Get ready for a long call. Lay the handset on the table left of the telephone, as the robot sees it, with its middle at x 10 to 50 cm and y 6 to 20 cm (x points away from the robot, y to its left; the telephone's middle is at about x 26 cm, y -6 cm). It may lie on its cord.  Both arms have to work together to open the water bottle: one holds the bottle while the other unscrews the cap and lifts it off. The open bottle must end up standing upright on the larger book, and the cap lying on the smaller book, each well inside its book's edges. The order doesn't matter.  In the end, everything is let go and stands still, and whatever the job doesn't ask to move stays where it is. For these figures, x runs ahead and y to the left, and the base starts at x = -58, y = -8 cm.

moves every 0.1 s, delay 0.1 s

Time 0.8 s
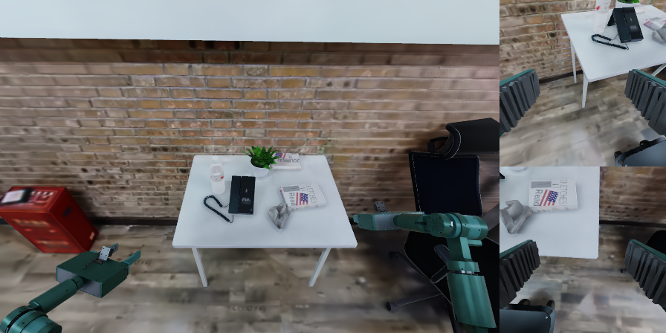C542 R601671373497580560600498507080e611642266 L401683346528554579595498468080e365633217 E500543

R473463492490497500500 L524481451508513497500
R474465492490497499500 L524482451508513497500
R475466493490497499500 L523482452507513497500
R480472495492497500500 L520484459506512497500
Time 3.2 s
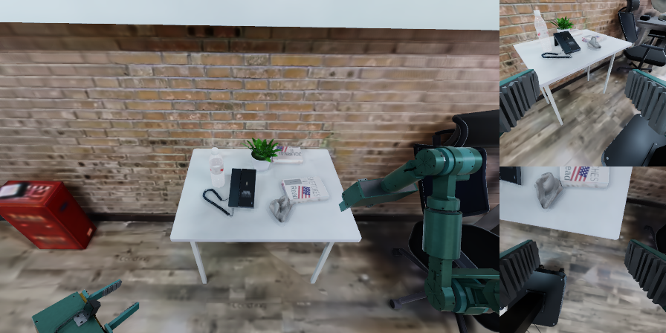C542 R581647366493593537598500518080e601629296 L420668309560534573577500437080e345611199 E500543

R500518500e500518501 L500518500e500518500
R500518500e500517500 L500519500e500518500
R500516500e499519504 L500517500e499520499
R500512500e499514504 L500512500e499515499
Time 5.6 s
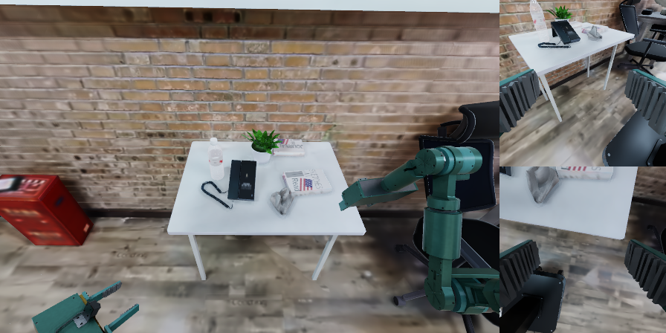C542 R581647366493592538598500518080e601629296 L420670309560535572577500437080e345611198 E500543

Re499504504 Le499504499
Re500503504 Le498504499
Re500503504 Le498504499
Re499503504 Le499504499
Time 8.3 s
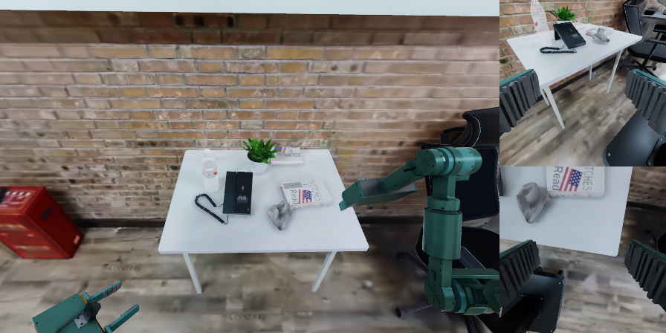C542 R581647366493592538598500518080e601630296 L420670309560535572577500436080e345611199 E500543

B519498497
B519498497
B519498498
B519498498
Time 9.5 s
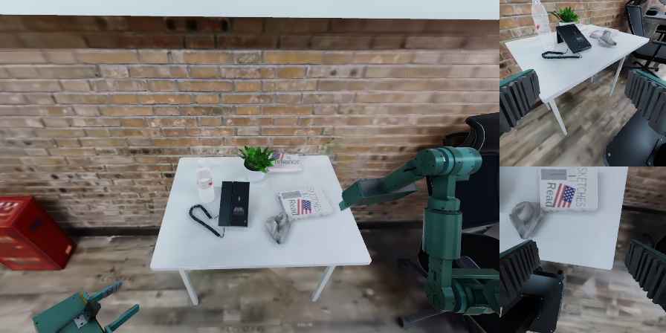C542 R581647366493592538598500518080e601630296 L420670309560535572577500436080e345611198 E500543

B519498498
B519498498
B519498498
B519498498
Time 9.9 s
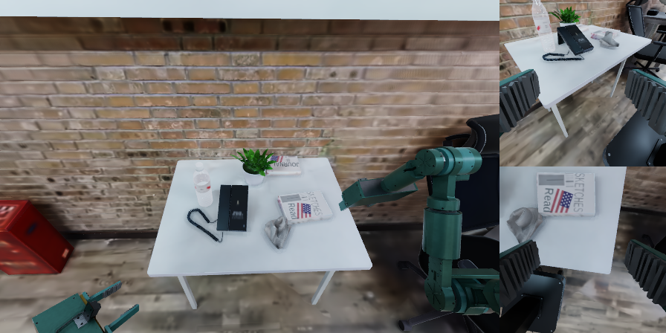C542 R581647366493592538598500518080e601630296 L420670309560535572577500436080e345611198 E500543

B519498498
B519498498
B519498498
B519498498
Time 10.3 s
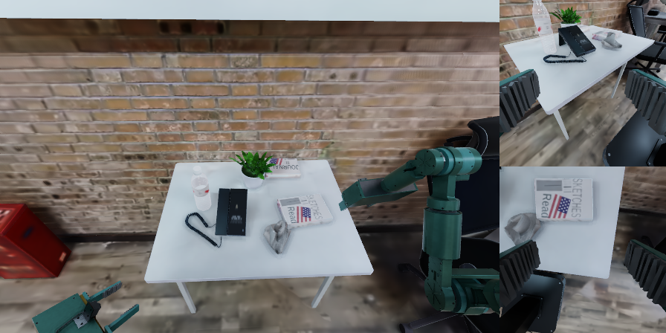C542 R581647366493592538598500518080e601630296 L420670309560535572577500436080e345611198 E500543

B519498498
B519498497
B519498497
B519498498
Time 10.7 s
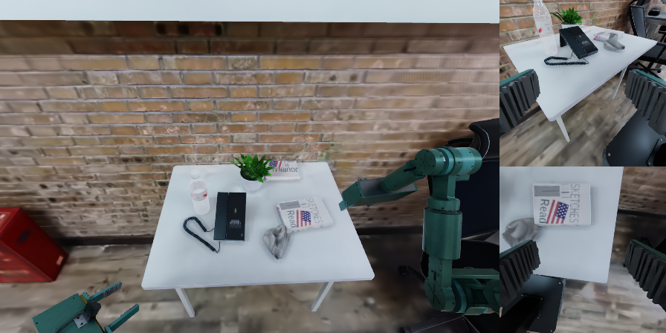C542 R581647366493592538598500518080e601630296 L420670309560535572577500436080e345611198 E500543

B519498498
B519498498
B519498498
B519498498
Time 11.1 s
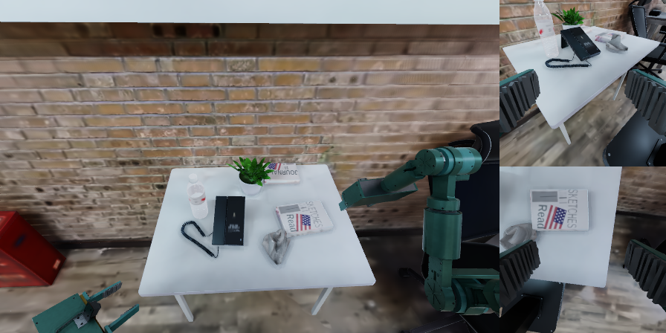C542 R581647366493592538598500518080e601630296 L420670309560535572577500436080e345611198 E500543

B519498498
B519498497
B519498498
B519498498
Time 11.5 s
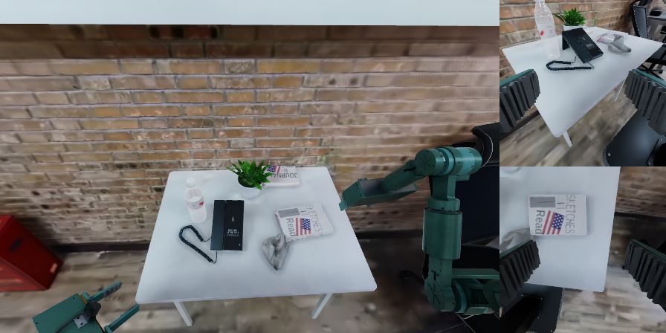C542 R581647366493592538598500518080e601630296 L420670309560535572577500436080e345611198 E500543

B519498498
B519498497
B519498497
B520498498
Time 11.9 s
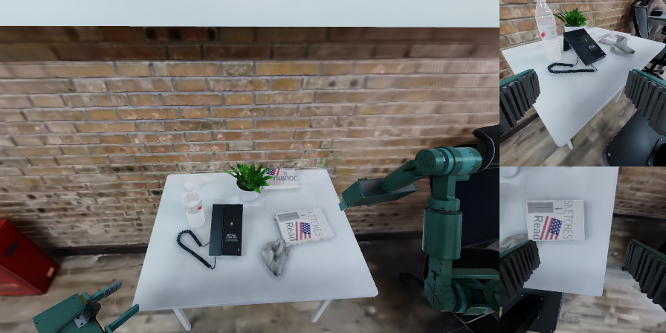C542 R581647366493592538598500518080e601630296 L420670309560535572577500436080e345611198 E500543

B520498498
B520498498
B519498498
B519498498
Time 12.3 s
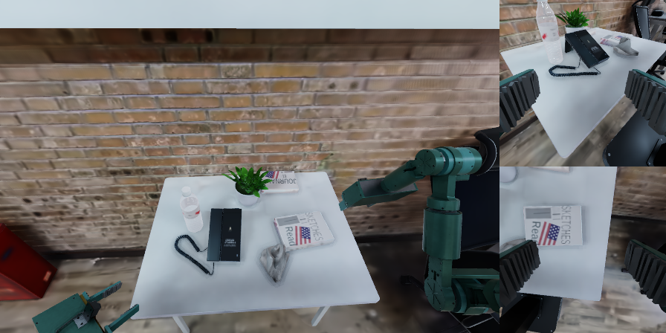C542 R581647366493592538598500518080e601630296 L420670309560535572577500436080e345611198 E500543

B519498498
B519498497
B519498497
B519498498
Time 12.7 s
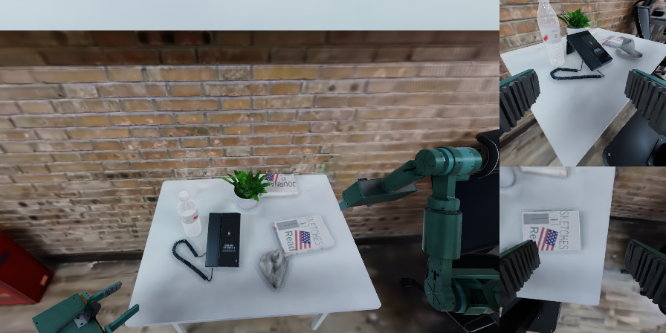C542 R581647366493592538598500518080e601630296 L420670309560535572577500436080e345611198 E500543

B519498498
B519498498
B519498498
B519498498
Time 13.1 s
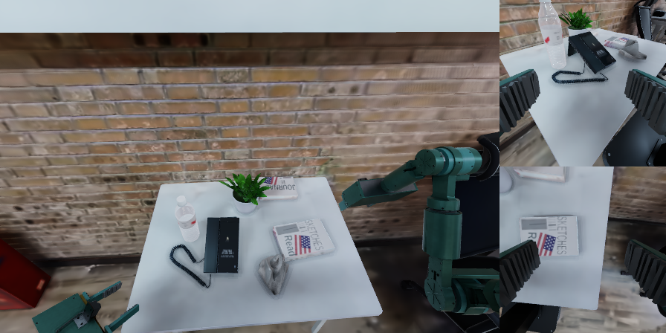C542 R581647366493592538598500518080e601630296 L420670309560535572577500436080e345611198 E500543

B519498498
B519498497
B519498497
B519498498
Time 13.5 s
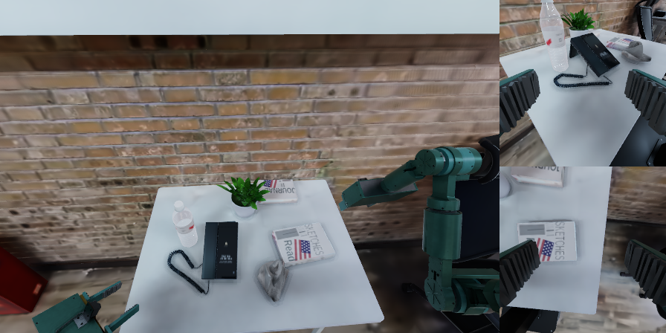C542 R581647366493592538598500518080e601630296 L420670309560535572577500436080e345611198 E500543

B519498498
B519498498
B519499498
B519499498
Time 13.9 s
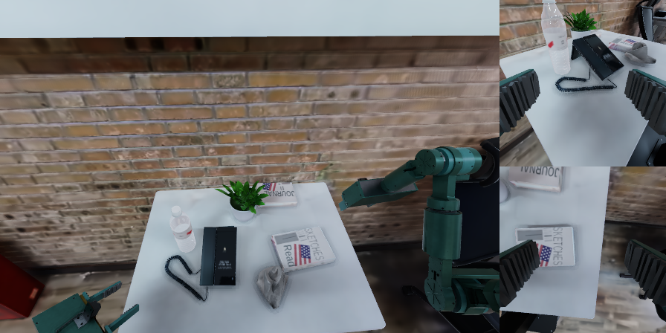C542 R581647366493592538598500518080e601630296 L420670309560535572577500436080e345611199 E500543

B519498497
B519498497
B519498498
B519498498
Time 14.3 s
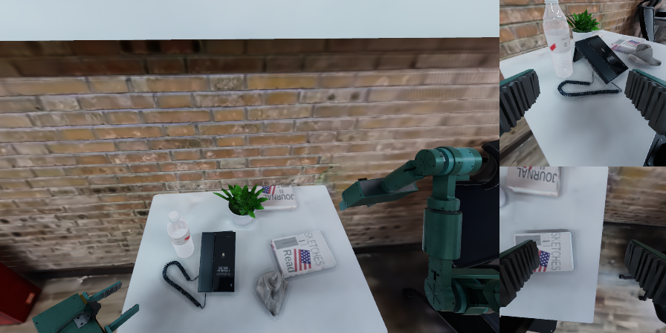C542 R581647366493592538598500518080e601630296 L420670309560535572577500436080e345611198 E500543

B519498498
B519498498
B519498498
B519498498
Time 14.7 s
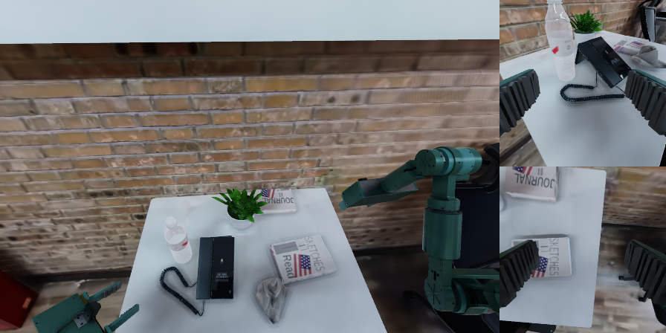C542 R581647366493592538598500518080e601630296 L420670309560535572577500436080e345611198 E500543

B519498498
B519498498
B519498497
B519498497
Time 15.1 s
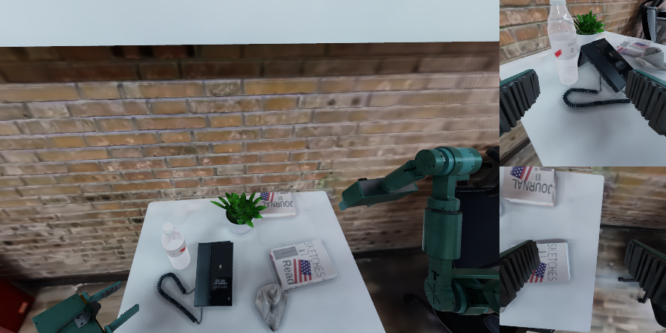C542 R581647366493592538598500518080e601630296 L420670309560535572577500436080e345611198 E500543

B519498498
B519498498
B519498498
B519498498
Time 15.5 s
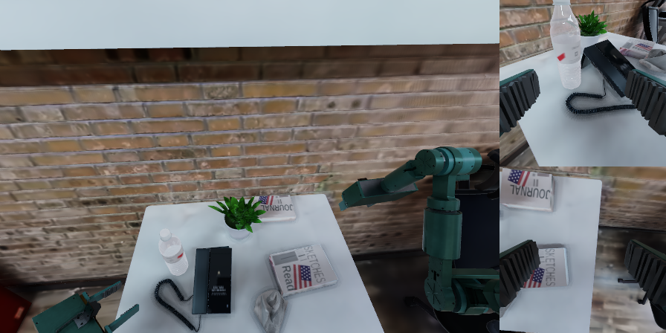C542 R581647366493592538598500518080e601630296 L420670309560535572577500436080e345611198 E500543

B520498498
B520498497
B520498497
B519498498
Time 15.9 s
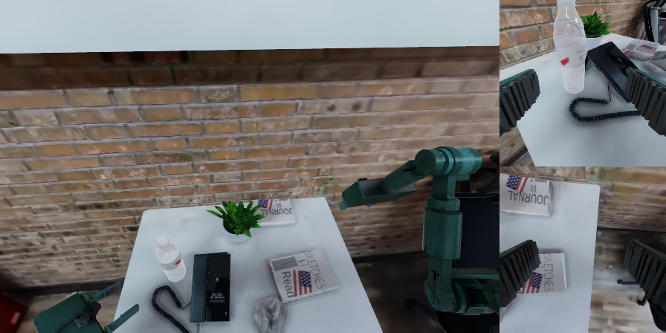C542 R581647366493592538598500518080e601630296 L420670309560535572577500436080e345611198 E500543

B519498498
B519498498
B519498498
B519498498
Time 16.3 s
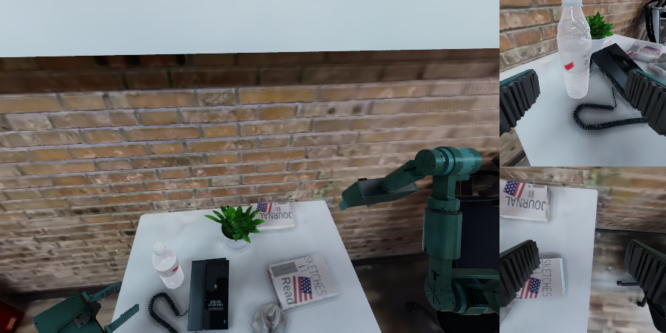C542 R581647366493592538598500518080e601630296 L420670309560535572577500436080e345611198 E500543

B519498498
B514499498
B509499499
hold
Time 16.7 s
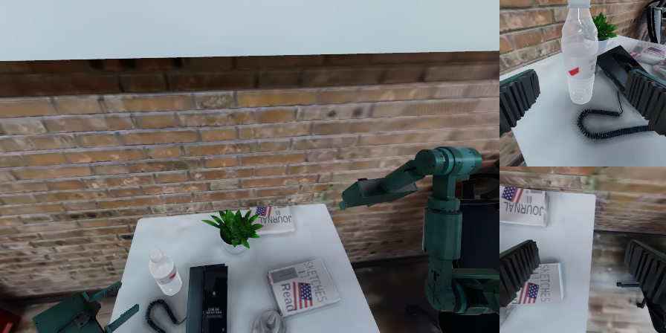C542 R581647366493592538598500518080e601630296 L420670309560535572577500436080e345611198 E500543

hold
hold
E514595
E514595
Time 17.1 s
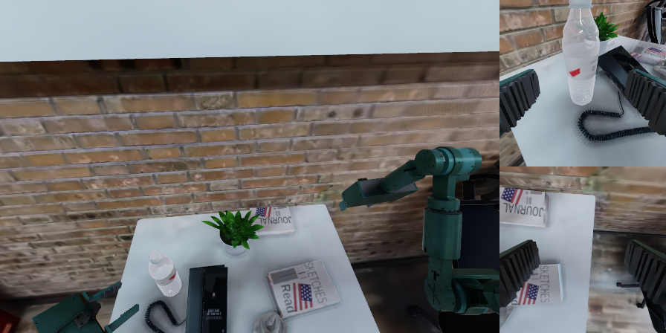C551 R586644363494592538599500515080e603627292 L422667311562535571575500434080e344608203 E501548

E506549
E501510
hold
hold
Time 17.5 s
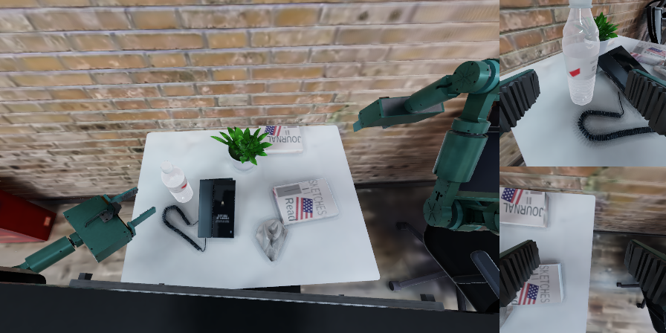C561 R588641361495592538599500513080e604623290 L424664312563535569574500432080e344606207 E503562

L503503505
L507505510
L512505515
L514507518501500500500
L511505516
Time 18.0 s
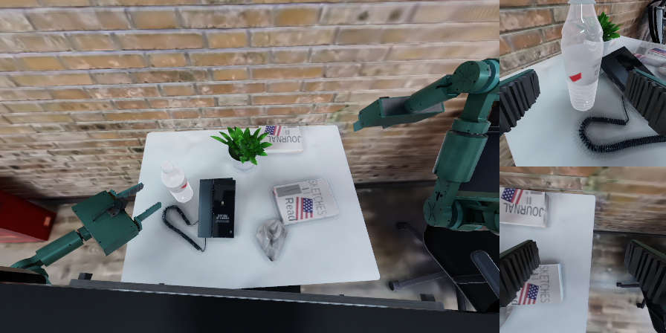C561 R588641361495592538599500513080e604623290 L428666318563534570574501432080e347610210 E503562

L508503511
L504502505
hold
hold
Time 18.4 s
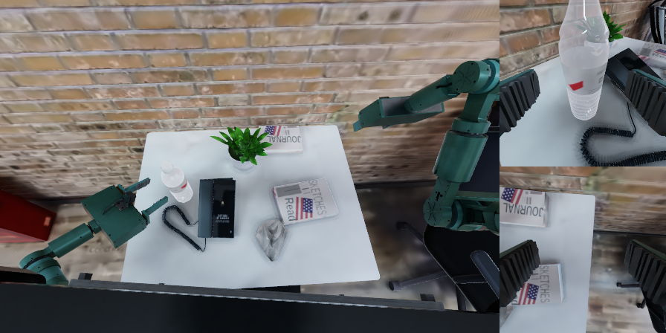C561 R588641361495592538599500513080e604623290 L430667321563533570574501432080e349614213 E503562

hold
L505503505
L510506510
L515508516
L518509520
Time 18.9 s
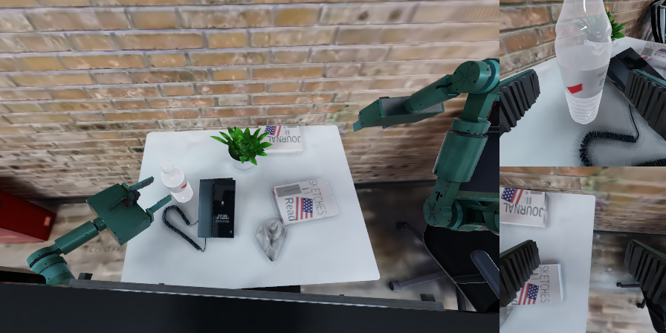C561 R588641361495592538599500513080e604623290 L433669324563534570574501432080e351616215 E503562

L519509521
L519509520
L514507515
L510504511
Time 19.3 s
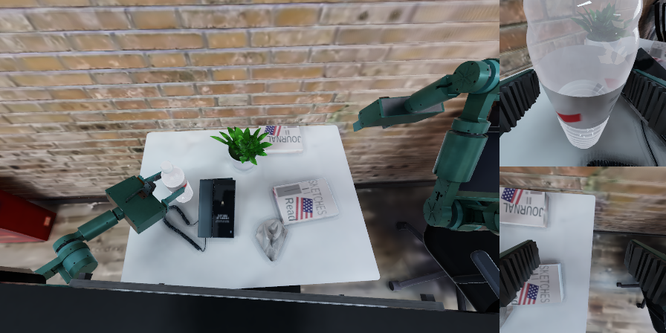C561 R588641361495592538599500513080e604623290 L442672333563533570574501433080e358624222 E503562

L505502506500501500492
L501501502500501500492
L500501500500500500484
L500500500500499500484
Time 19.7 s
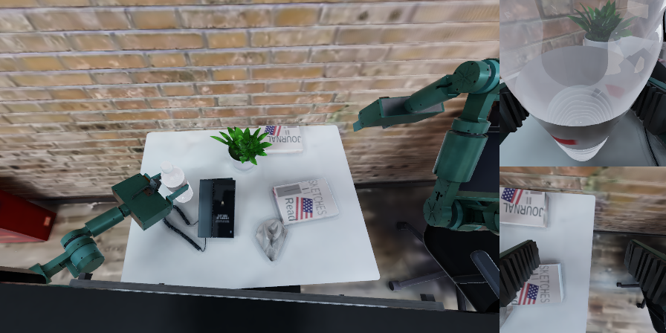C561 R588641361495592538599500513080e604623290 L443674334564534569573501432067e359625224 E503562

L500500500500500500484
L500501500500500500492
L500501500500500500492
L500500500500500500492
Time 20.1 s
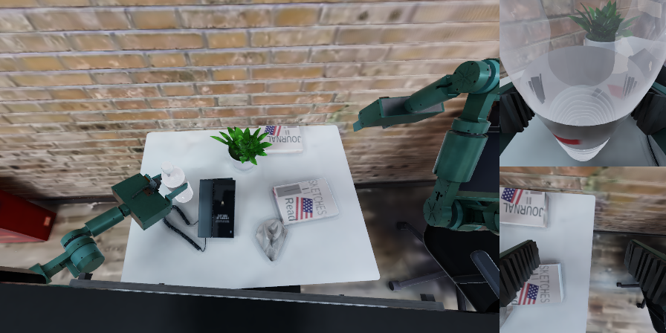C561 R588641361495592538599500513080e604623290 L443674334564534569573500432066e359625224 E503562

hold
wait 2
L500493500
L500485500
L500473500
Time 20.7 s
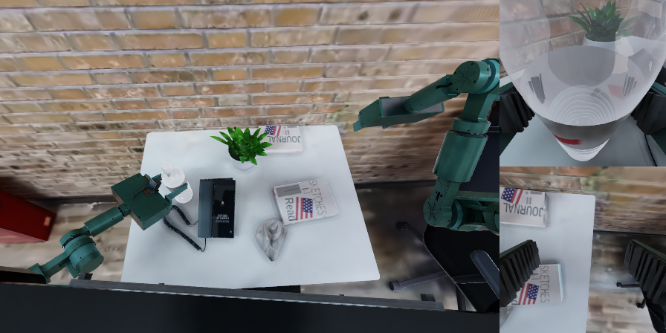C561 R588641361495592538599500513080e604623290 L443672333564535569573500432066e359625224 E503562

L500464501
L500457501
L500453500
L509454499
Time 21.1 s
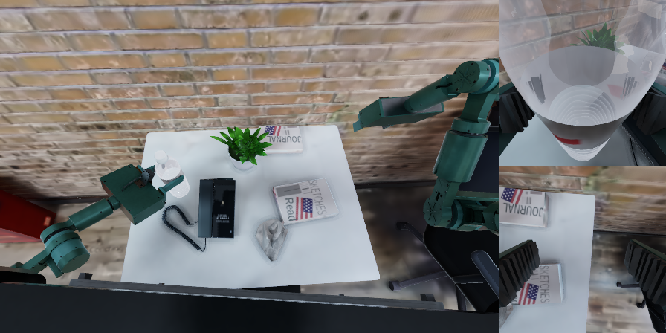C561 R588641361495592538599500513080e605623290 L443653333564535569573500432066e358624223 E503562

Re507499502 L518456499500502500490
Re508499502 L536470498500504499490e519515518
L549484498501505500490
L555493498500505500490
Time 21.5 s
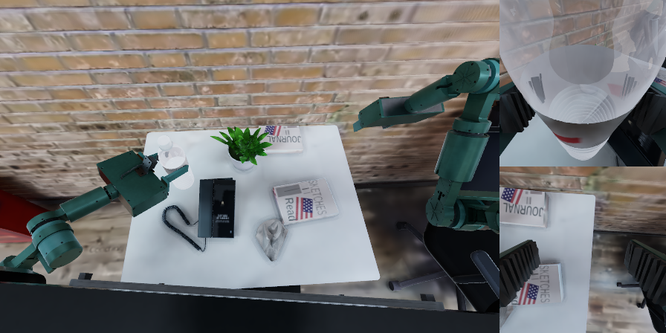C561 R588641361495592538599500512080e606623290 L457641332567536565570500428066e365628228 E503562

L557498498500505499490
L558501497501505499490
L558501497501505500490
L558500498500505499490
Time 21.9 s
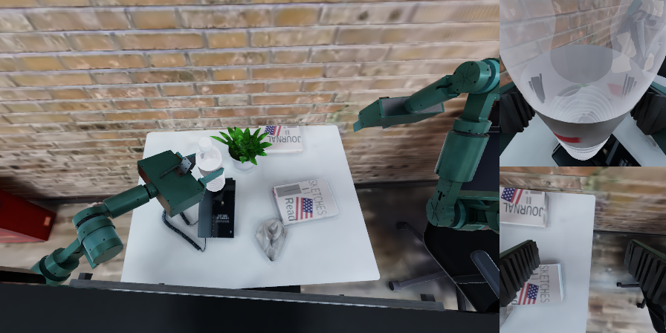C561 R588641361495592538599500513080e606623290 L482642331571536560564500424066e382634234 E503562

L557500498500506499490
Re507499502 L557500497501506500490
Re508499502 L558499497501505500490
L558500497500505499490e532500525
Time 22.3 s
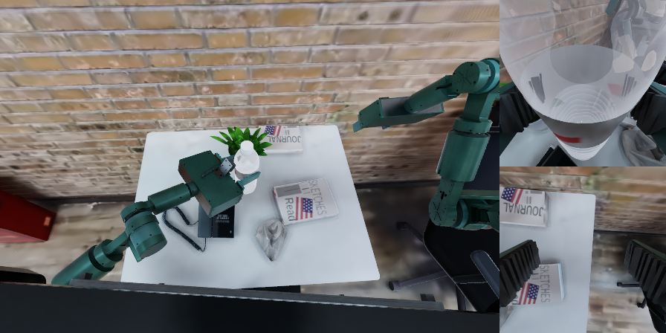C561 R588641361495592538599500512080e607623290 L503644329575536555559500419066e397635241 E503562

L557500497500505499490e528499530
L557499498502506500490
L558499497501506499490
R493496493497501500500 L555501497500505499490
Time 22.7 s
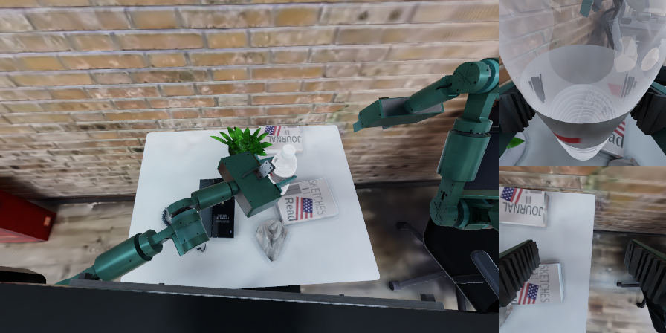C561 R588641361495592538599500513080e607623291 L528645328580536548552500414066e411634251 E503562

R486492487495502500500 L552504497500504499490e529491526
R476485479492502499493 L539516498501503499490e518493522
R467481471488502499493e478481523 L526526499502503500490
R461476467487502499490e471476525 L516530500
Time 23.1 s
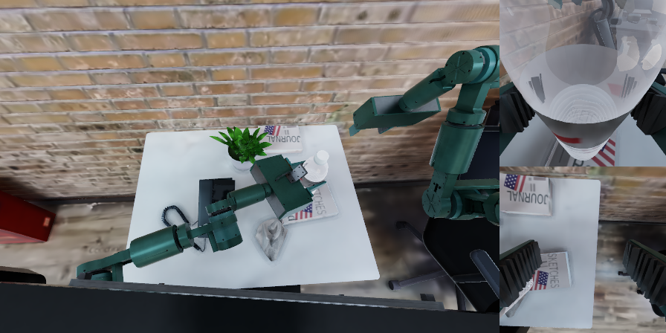C561 R579636352497597525600501509075e599617297 L548653326583536543546500411066e423631259 E503562

R459474464486502498492 L510528500
R456474462486502499490 L506522499
R456476463486502499492 L504514499
R460490466491501499495 L502509500
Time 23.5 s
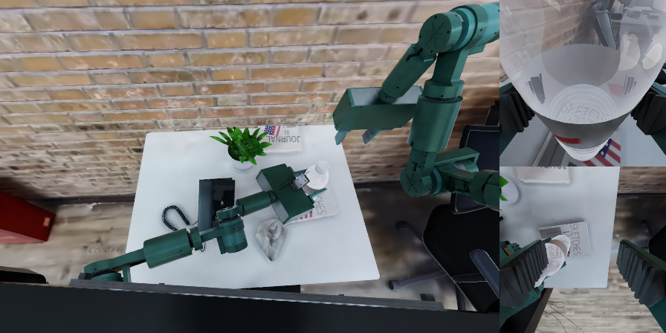C561 R560625335500600504600500505063e584609302 L551663327583535544547500412066e427629258 E503562

R464503469496500500500 L501507500
R475508478 L501506500
R490504491e493504493 L501503500e500500503
R493504493 L501503500
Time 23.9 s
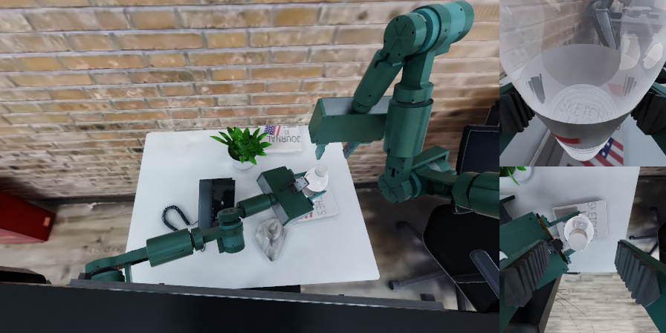C561 R550626327499600500600501506061e574607299 L551665326583535543546500411066e427629259 E503562

R494504495 L500503500
R498502498
hold
hold
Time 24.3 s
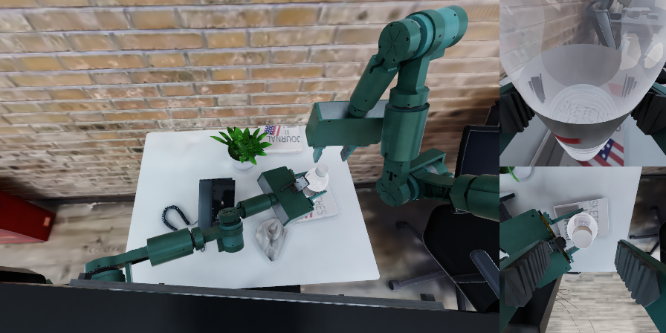C561 R548626325500600500600500505061e573609298 L551665326583534543546500411066e427629260 E503562

R501511501501500500494
R501521501501501500494
R501525500500500500490
R501526500500500500492
R501523500
